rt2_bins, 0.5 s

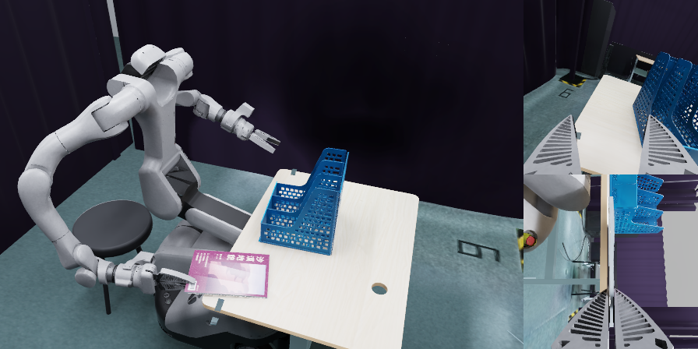R 288 -387 10, 98 22 -3, 3 0 100, 6. L 355 266 163, 92 1 -40, 13 -95 29, 119. Camera 830 -1240 1102, -27 78 -56, 94 33 0

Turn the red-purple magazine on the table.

0 128 101 129 127 127 159 255 128 128 128 128 128 128 2
